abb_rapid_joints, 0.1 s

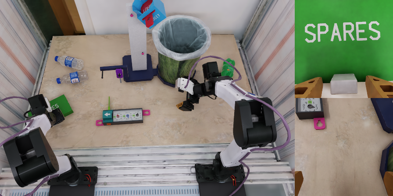R joints 6 94 56 -30 -42 -71, 328 -156 109, 20 70 -69, 98 -14 15, 92. L joints 25 75 29 -15 -3 -6, 252 432 41, 41 25 -88, 51 -86 0, 45. Camera -168 -5 967, 49 0 -87, -2 -100 -1
T_ROB_R: MoveAbsJ [6.4,93.6,55.8,-30.0,-42.4,-70.9], vmax, fine, tool0;
T_ROB_R: g_MoveTo 92.5;
T_ROB_L: MoveAbsJ [25.4,75.1,28.9,-14.6,-2.6,-6.0], vmax, fine, tool0;
T_ROB_L: g_MoveTo 44.8;

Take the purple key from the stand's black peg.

T_ROB_R: MoveAbsJ [6.4,93.6,55.7,-29.8,-42.5,-70.8], vmax, fine, tool0;
T_ROB_R: g_MoveTo 92.7;
T_ROB_L: MoveAbsJ [25.0,73.2,31.2,-18.1,-3.2,-6.6], vmax, fine, tool0;
T_ROB_L: g_MoveTo 45.2;
